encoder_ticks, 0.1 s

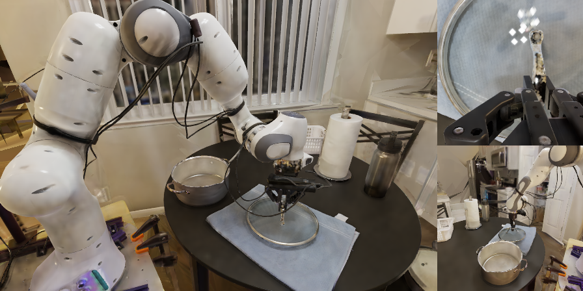R joints -11 31 -1 -117 3 149 -57, 582 -126 71, 0 0 -100, -69 72 0, 15. Camera 75 -513 610, 49 76 -43, 83 -55 -3
1924,2404,2036,715,2083,3740,1398,15

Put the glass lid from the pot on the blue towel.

1924,2416,2036,720,2081,3743,1396,0
